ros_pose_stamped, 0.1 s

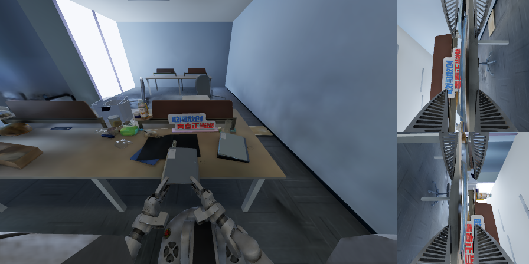R 292 64 11, 80 60 0, 0 0 100, 45. L 280 211 17, 96 -28 0, 0 0 -100, 55. Base. Camera -113 23 636, 84 0 -55, 0 -100 0
right_pose: {position: {x: 0.2923, y: 0.0636, z: 0.0111}, orientation: {x: 0.316, y: 0.631, z: 0.632, w: 0.319}}
right_gripper: {position: 0.0447}
left_pose: {position: {x: 0.2797, y: 0.2108, z: 0.0169}, orientation: {x: -0.427, y: 0.565, z: -0.565, w: 0.423}}
left_gripper: {position: 0.0555}
base: {forward: 0.0000, left: 0.0000, turn_left: 0.000}

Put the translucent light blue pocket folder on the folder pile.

right_pose: {position: {x: 0.2941, y: 0.0644, z: 0.0131}, orientation: {x: 0.315, y: 0.630, z: 0.634, w: 0.318}}
right_gripper: {position: 0.0000}
left_pose: {position: {x: 0.2807, y: 0.2108, z: 0.0160}, orientation: {x: -0.427, y: 0.567, z: -0.565, w: 0.422}}
left_gripper: {position: 0.0111}
base: {forward: -0.0001, left: 0.0001, turn_left: 0.000}
